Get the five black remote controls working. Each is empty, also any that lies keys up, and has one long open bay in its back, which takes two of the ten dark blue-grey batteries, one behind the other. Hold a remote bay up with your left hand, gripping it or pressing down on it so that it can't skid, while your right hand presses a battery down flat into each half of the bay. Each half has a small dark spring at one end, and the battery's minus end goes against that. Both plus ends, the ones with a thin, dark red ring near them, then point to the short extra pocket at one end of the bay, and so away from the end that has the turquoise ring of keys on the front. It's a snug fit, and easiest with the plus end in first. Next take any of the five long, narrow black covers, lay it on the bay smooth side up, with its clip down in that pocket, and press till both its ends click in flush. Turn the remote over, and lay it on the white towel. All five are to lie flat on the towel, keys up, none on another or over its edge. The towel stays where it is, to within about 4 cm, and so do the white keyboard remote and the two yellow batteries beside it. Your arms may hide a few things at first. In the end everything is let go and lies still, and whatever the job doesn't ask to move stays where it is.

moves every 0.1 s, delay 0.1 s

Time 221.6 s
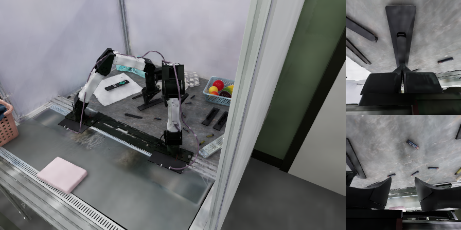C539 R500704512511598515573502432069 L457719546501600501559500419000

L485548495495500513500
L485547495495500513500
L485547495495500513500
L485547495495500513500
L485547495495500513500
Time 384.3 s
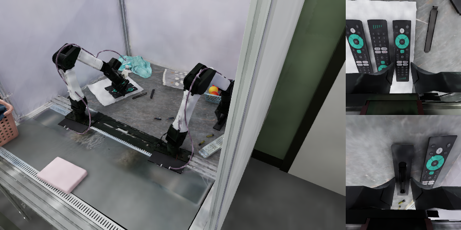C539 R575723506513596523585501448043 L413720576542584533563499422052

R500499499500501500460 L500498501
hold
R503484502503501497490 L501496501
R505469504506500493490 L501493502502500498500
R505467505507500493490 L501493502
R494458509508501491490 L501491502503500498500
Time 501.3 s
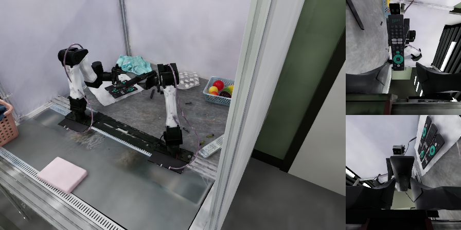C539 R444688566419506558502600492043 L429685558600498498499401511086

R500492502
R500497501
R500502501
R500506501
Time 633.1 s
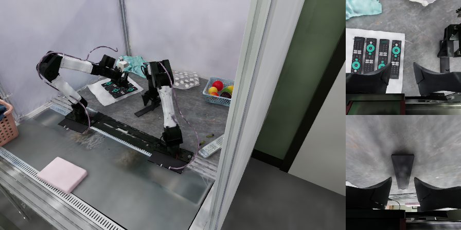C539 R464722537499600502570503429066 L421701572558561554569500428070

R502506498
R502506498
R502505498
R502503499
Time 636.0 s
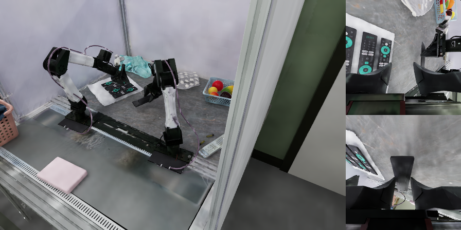C539 R461712547469591527561541432043 L424698572576558529563445445070

R479453540526494529490 L510482494475503479516
R480453538526494530490 L509481495476502479516
R481452537525495530490 L509480496476502478512
R482451537525495531490 L509477498478502478500
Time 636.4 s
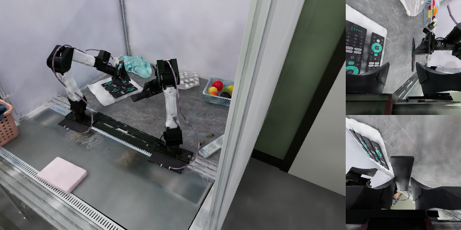C539 R457708554450577539551562441043 L426697571584551517554424463085

R482450538525495531490 L509477499478502477500
R483453536525494530490 L508477499478502478500
R484458535524494530490 L507477498478502478500
R485462532523493529490 L506480497477502478500
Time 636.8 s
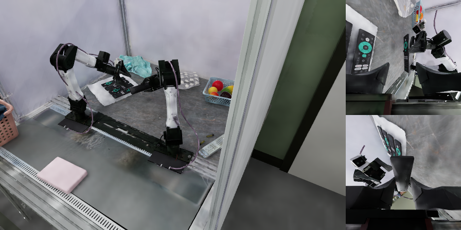C539 R453700563434556550534582453043 L429693571592538509539410481086

R489467524519494523490 L502486495483502483500
R491464521519494521490 L501490494483503485500
R493462518519494519490 L500489494484503486500
R494462518520494519490 L499489495485502486500
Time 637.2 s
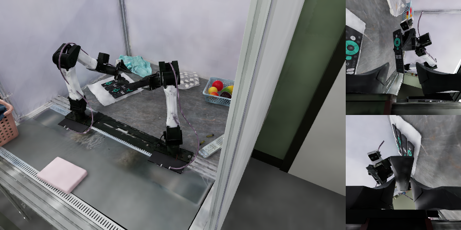C539 R450698570425537555517591462043 L431690571597525505525403497086

R496468513517495515490 L497494494488502490500
R498470512516495513490 L496494495490502491500
R498469510515495512490 L497493496492502492500
R498469510516495511490 L496495496491502492500
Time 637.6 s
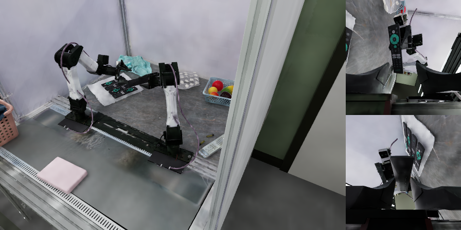C539 R448696573421525556507594468043 L432688571598518503517402507086

R499470511516496511490 L496498495490502492500
R499469511516496511490 L496498495490502492500
R499466511517496510490 L496498495492502493500
R499465509516496508490 L495497495495502495500
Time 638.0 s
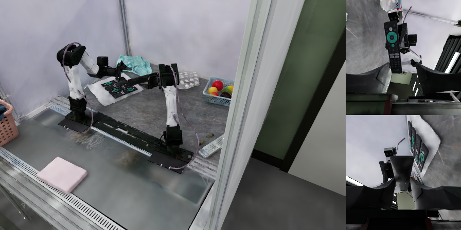C539 R447696576419516557498596471043 L433687571599511502510402517086

R500466507515496505490 L495497495497502497500
R500467505514496504490 L495499495498502498500
R500470504514496503490 L495502495
R501472504513496502490 L495503495
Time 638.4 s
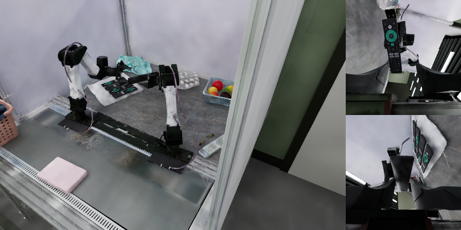C539 R447694577419511557494596474043 L433685571600507502507402519086

R501474504513496502490 L495504496
R501477503511497501490 L496504498
R502485502508498501490 L498503499
R502494500504500500490 L499502499
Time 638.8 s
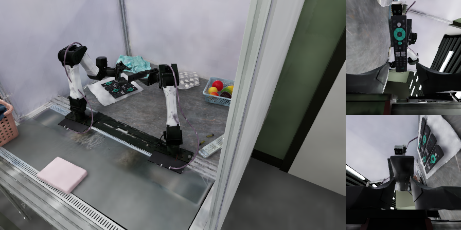C539 R446688578417504555493598482043 L432686570600507500506402520086

R502499500
hold
R501502501
R500502501
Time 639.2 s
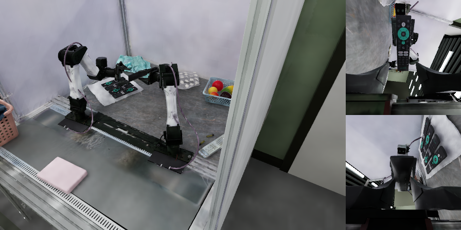C539 R447687578416502555493599485043 L432686570600507500507402521086

R501502501
R501502501
R500502501
R500502501
R500502500
R500502500
R500502500 L507500501501499500500
R500502500 L513499502502499500500
R500502500 L512499502
R500502500 L515499503
L515498504
L516498505
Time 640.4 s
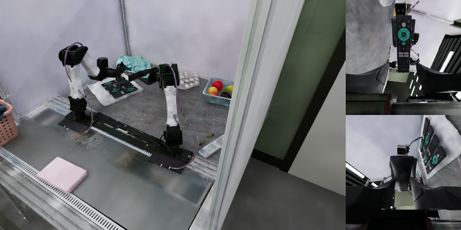C539 R447687578417503555493599485043 L433687569600507500507402520086

L514496506
L513494507503498499500
L514493507503498499500
L516492507503498499500
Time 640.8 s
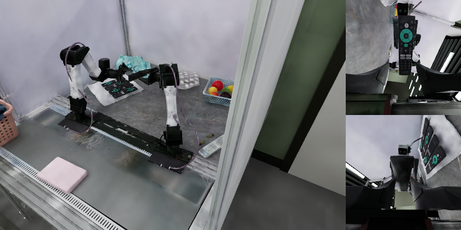C539 R447687578417503555493599484043 L436688569600508500508403521086

L517492507503499498500
L514491508503499498500
L510491509503499498500
L508490508503498498500
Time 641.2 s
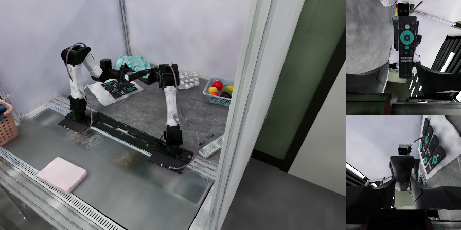C539 R447687578417503555493599484043 L439689569600508500508403521086

L507490508503499498500
L507490507503499498500
L507490507503499498500
L506492506503499499500
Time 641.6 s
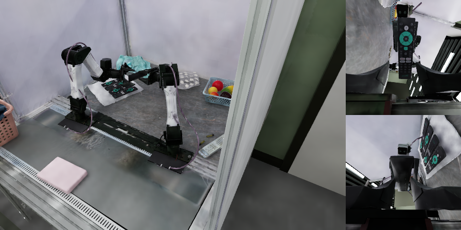C539 R447687578417503555493599485043 L439688569600508501507402520086

L504495504
L502499502
hold
hold
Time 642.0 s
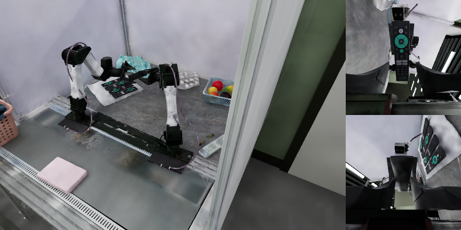C539 R447687578417503555493599485043 L441686571600507502506402518086

hold
L500501499499501500460
L500501499499501500460
L500501499499500500460
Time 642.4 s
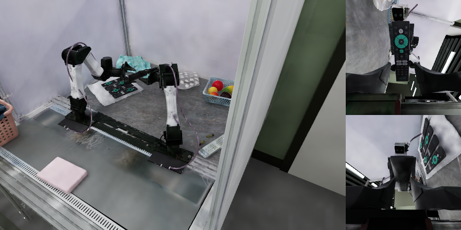C539 R447687578417503555493599485043 L441686571600507502506402518075

L500500499499500500460
L500499499500500500460
L500499499500500500460
L500499499500500500460
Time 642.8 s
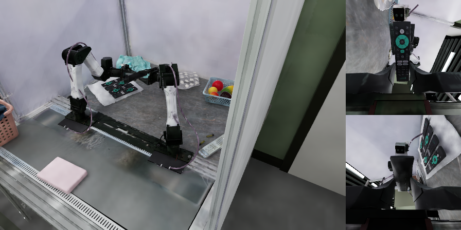C539 R447687578417503555493599485043 L441687571600507502507402519044

R500500499500500500519
R500500499500500500519
R500500499500500500518
hold
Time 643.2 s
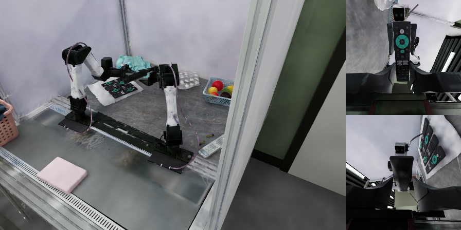C539 R447687578417503555493599484060 L441687571600507502507402519044

hold
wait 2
R513498492 L484499501
R525498484 L469499502
R528497484 L467498501
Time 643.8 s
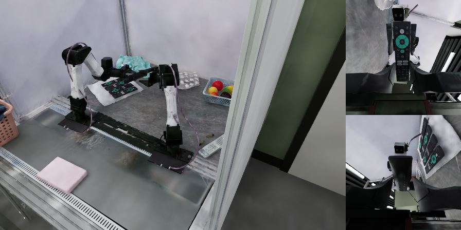C539 R448689577417504555493598482061 L440687571600507502507402519044

R532487479502499498500 L464502505507503505490
R531478475505498495500 L469506505513507510490
R520477476505497495500 L478506501512509510490
R517484472501497489500 L477506506515509511490
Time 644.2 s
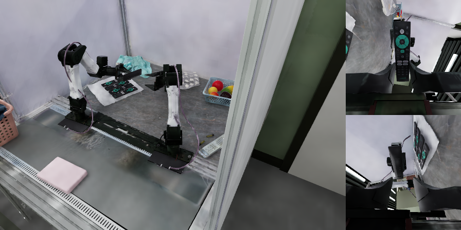C539 R458692571419508558495598479061 L431687576599513504512402515044

R515495469496497484500 L473513507515510513490
R517507461490497479500 L469516510516511516490
R521511457488498476500 L466518513517511517490
R523516455487498475500 L465527510514510519490
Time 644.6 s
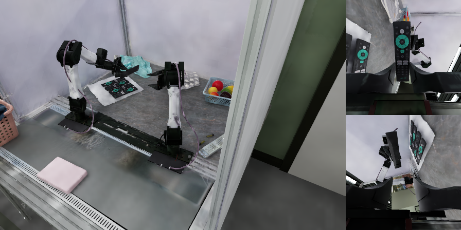C539 R463688563420520557509597479061 L424687584597525503525403493044

R523523453485499474500 L464531507512510520490
R523527451483500474500 L464529507513509520490
R524527450482500473500 L465524511515509519490
R525524449483500473500 L465521514516509519490
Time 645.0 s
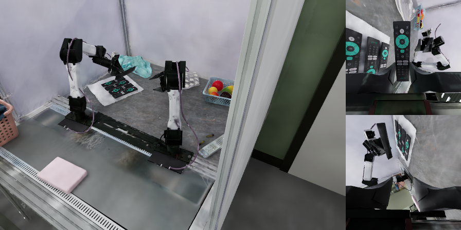C539 R470690553428543554531590470061 L415693591590543502543413475044

R526521449484500473500 L466520517516509519490
R526519450484500473508 L466520520516509519490
R527518450484500473508 L465521520516509518490
R527518449484501474506 L465520521516508518490
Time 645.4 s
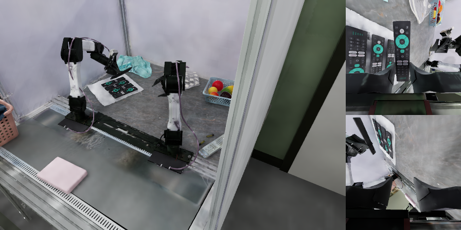C539 R476694541442566548552575460065 L406696598580559506555429456044

R527518448484501474500 L465520522516508518490
R527517447484501474500 L465519523517508519490
R527516447483501473500 L466519525517508519490
R526516448483501473500 L465519526517508519490
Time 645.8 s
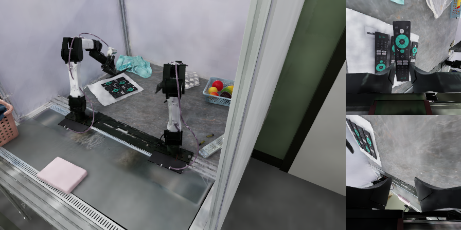C539 R484698529461582541568556452068 L397700605569571513563449441044

R525516447483500473500 L465519529518508519490
R524515449484500475500 L466518531519507518490
R523512453485500477500 L469516529518507516490
R520509459487501480500 L473514527515506513490
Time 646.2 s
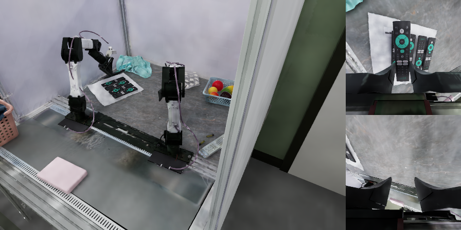C539 R491701517482593531578533446068 L388704612557580522566472430044

R514506469490500486500 L480512518510504509490
R512505473491501488500 L483512514508504507490
R511504476491501490500 L485513512506503506490
R510504476491500490500 L486513510505503506490
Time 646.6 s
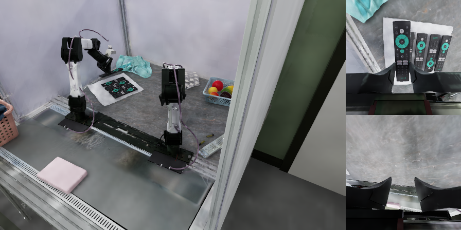C539 R495703511495597526581519445068 L383704618550582530565487425044

R508504477492500491500 L486514508504503505490
R507503478493500492500 L487515506503502505490
R507502478493501493500 L488516505503502504490
R507501479493501493500 L488517505503502504490
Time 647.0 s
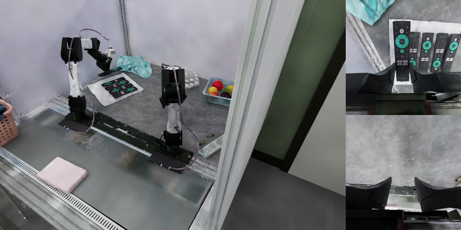C539 R497704507502598522582511444068 L381704621546582534564495424044

R507501480493501493500 L489516504502502504490
R505501483494501494500 L490514503501502503490
R503501485494501496500 L492513501
R502500487495501497500 L494513499
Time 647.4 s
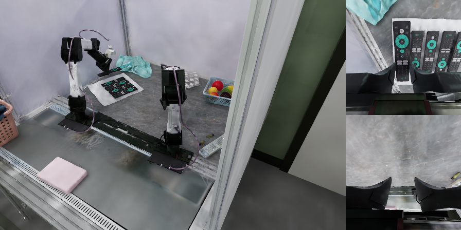C539 R498705505506598520583506445068 L379705623544582536563500423044

R501500487495501498500 L494513499
R501500488495501498500 L495513498
R501500488495501498500 L495513498
R501500489496501498500 L496512498
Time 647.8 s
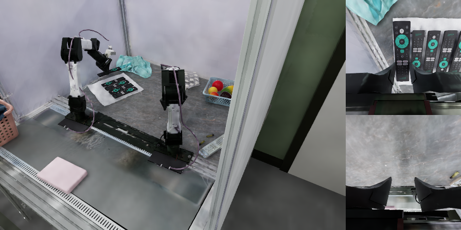C539 R498705504507598519583504445068 L379705623543583536563501422044

R501499492497501499500 L498509498
R500499496 L500504499
hold
L502498500
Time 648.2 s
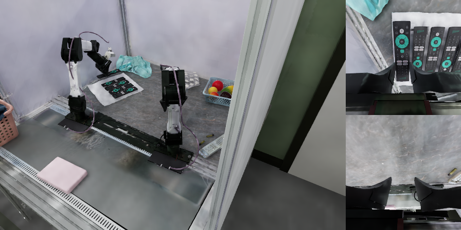C539 R498704502509598516583501444068 L377709622543584534563500422044

L502498500
R500500502 L502498499
R500500502 L502498499
R500500502 L502498499
R500500502 L502498499
R500500502 L502498499
L501499499
L501498500
